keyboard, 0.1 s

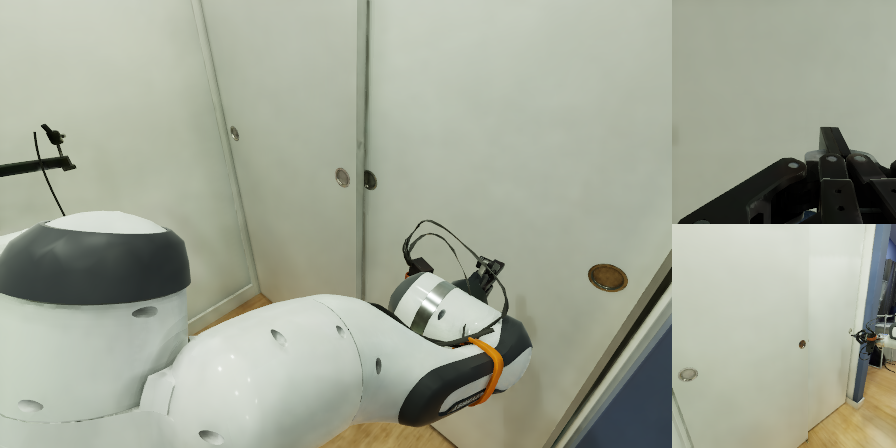R 314 468 537, 71 0 71, 0 -100 -1, 0. Camera 511, -1 56 83, 100 2 0

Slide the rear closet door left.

> d9 s9 x1
